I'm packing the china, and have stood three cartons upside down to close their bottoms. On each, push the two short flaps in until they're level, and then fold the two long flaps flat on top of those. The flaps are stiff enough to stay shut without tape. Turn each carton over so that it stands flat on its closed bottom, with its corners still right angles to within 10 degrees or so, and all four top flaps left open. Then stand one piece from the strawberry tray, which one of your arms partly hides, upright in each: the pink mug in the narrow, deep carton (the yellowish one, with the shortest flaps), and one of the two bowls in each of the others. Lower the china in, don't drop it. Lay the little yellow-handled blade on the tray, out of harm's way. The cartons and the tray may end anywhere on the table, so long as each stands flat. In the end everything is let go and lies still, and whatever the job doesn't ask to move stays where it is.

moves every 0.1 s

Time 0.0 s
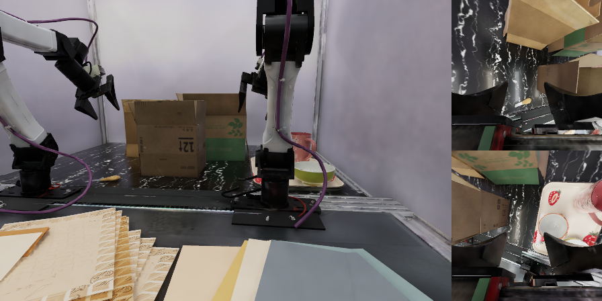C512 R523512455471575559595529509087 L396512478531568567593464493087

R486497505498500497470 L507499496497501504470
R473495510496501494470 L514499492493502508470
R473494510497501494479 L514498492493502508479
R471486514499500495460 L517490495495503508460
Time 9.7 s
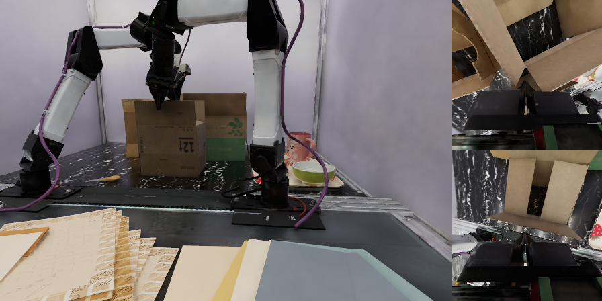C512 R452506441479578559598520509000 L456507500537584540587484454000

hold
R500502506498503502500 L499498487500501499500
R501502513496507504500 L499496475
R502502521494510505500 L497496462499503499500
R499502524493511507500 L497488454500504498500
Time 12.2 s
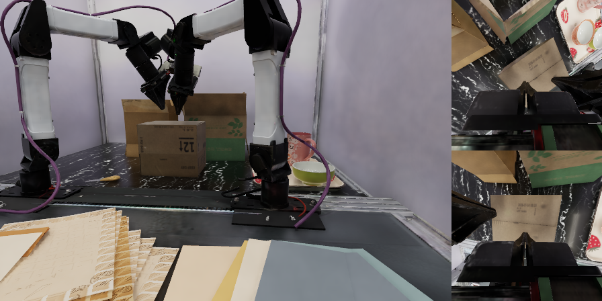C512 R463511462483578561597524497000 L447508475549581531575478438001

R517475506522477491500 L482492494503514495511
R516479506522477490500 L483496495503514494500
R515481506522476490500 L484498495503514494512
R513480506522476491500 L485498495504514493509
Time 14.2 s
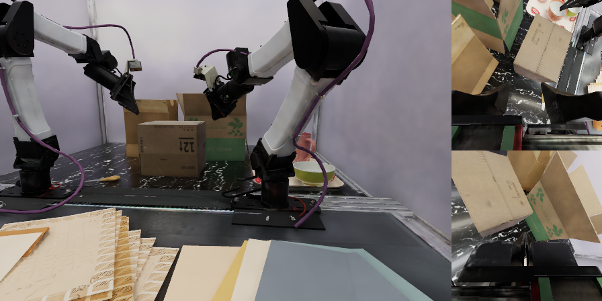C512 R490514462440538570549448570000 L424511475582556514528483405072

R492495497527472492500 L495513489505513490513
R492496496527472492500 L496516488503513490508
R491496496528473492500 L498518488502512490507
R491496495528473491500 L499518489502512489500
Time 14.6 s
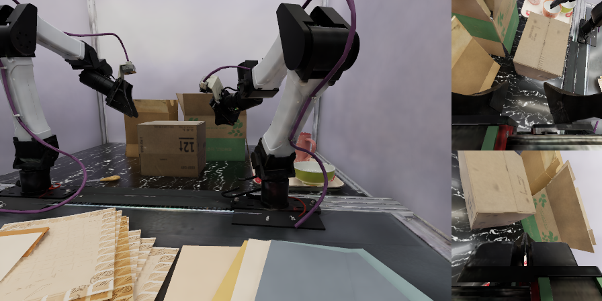C512 R492519462429531563527430566000 L421514475586549510516492402085

R489500495528473491500 L500520488501512489500
R489503495527473491500 L501519488501512489500
R489505494526474491500 L503519487500511489500
R488505494526474491500 L504519486500511489500
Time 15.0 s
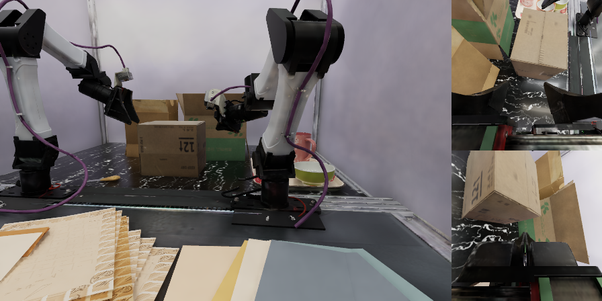C512 R492524462420528554508417555000 L421520474590544504506497400086

R487504493527474491500 L506518485500510489500
R486507493527474492500 L507517485500510488500
R485509492526475492500 L509517485500509488500
R484510492526475493500 L511517486500509487500
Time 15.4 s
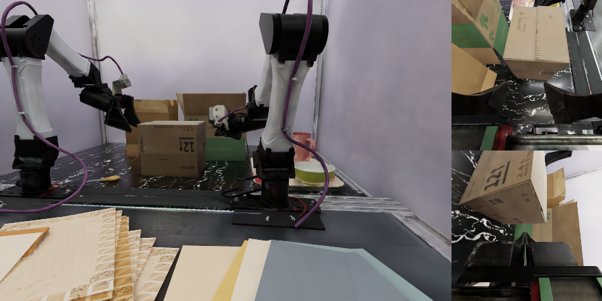C512 R490530462414527543490408538000 L422526473593538498496502400086

R484508493524478494500 L512516488498508488500
R485507495520482496500 L513514490498507489500
R487505495516485497500 L512511492497505490500
R489500495512488499500 L511506490496504492500
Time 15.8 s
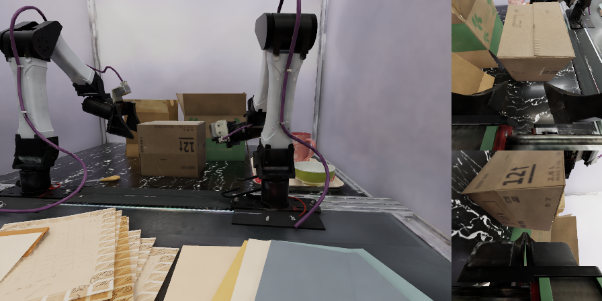C512 R488534462411527536479405522000 L424530473594533493491505401086

R488498494507491500500 L511502489495503493500
R486496494504493502500 L511501487494502495500
R485496494501494503500 L512501485493502495500
R483499493498494503500 L512500484491501496500
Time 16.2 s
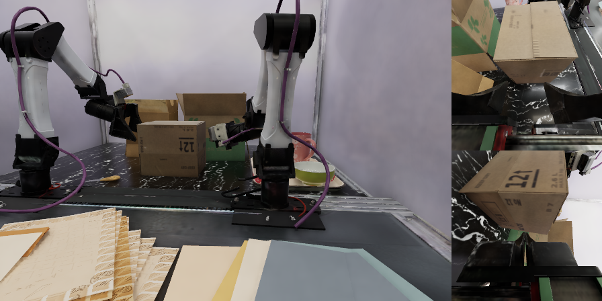C512 R486534462410526534478404515000 L427532472594532492489507401086

R485502494495496503500 L512498485492501496500
R488503494495497502500 L510495486492500496500
R491502495495498502500 L507495487493500496500
R494502496496498502500 L504495488493500496500
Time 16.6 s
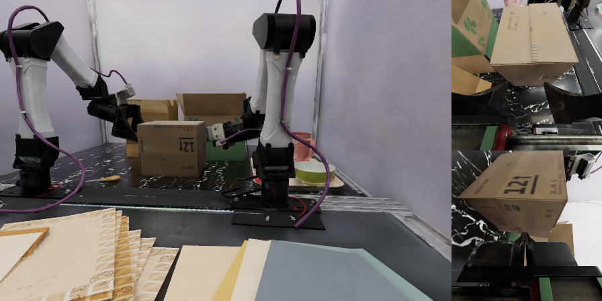C512 R484534462409526533478404516000 L429532471594532491489506401086

R494502495496498502500 L503496489493500496500
R494502495496497502500 L502496488493501497500
R494502495496497502500 L502496487493501497500
R495502495497497502500 L502496488493501497500
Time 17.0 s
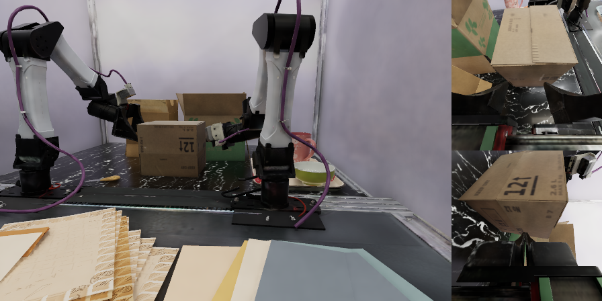C512 R483535462409526532479404518000 L429532471595530491489505401086

R496500496498498502500 L502497489494501497500
R497499497 L501498492496500498500
R498498497 L501499495
R499499498
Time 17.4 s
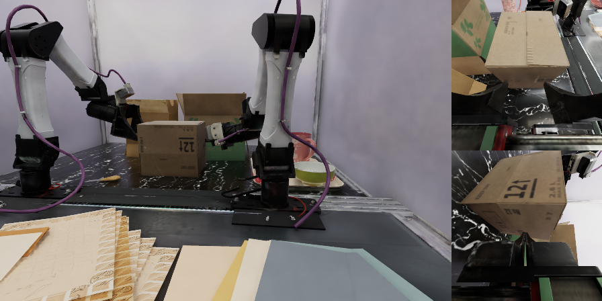C512 R483535461408525531480404519000 L430531468596528489489500401086

hold
L500501503
L499501503
L499501502
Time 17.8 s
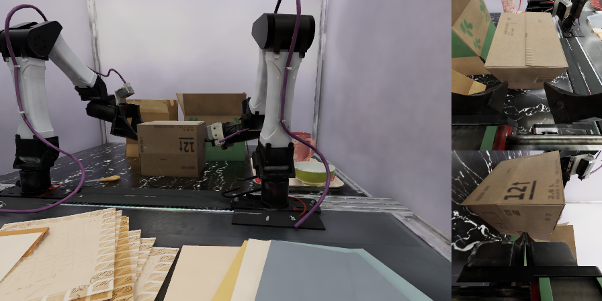C512 R482534461408525530480404519000 L430531468596527489489500401086

L499501502
L499501502
L500501502
L499501502
L499501502
R495498502 L505499502
R490497503500502499500 L511498503500499500500
R486495500501499500500 L513495500500500498500
R486493497502496501500 L513493495501502496500
R489495495500496501500 L510490494500502495500
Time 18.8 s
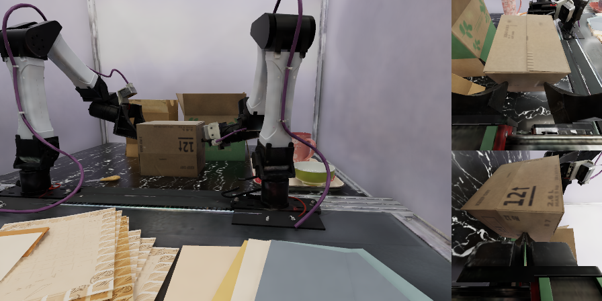C512 R480534460407525529480404519000 L432531468596527489489498401086

R487496491498493502500 L512489492498503494500
R489486490492494503500 L512477491493501495500
R490476488487495504500 L512466489489500496500
R492468488481497507500 L514460487483497495500
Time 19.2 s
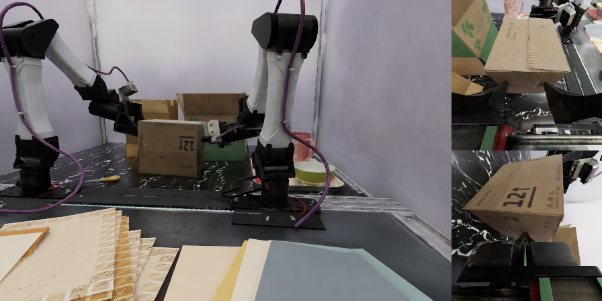C512 R480534459408526528481405526000 L432528467596526491493491401086

R493461490479498509500 L515458486479494495500
R494461492479498510500 L515462487477493494500
R495461493478498511500 L515469485476493494500
R494462493479498511500 L513476485474493494500
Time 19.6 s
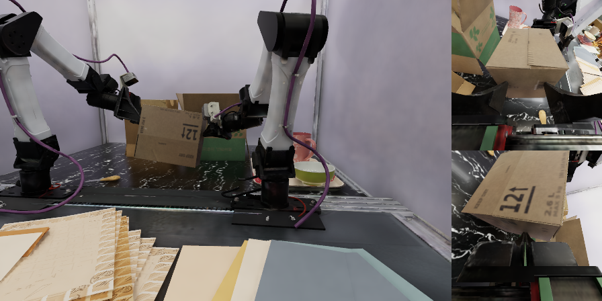C512 R482528458408527528489413548000 L434518464598522496502472404086

R494461492479498512500 L512479487474492493500
R493462492480497512500 L511480489474491493500
R492462491480497512500 L511480491475491492500
R492464491480497511500 L511481495476490492500
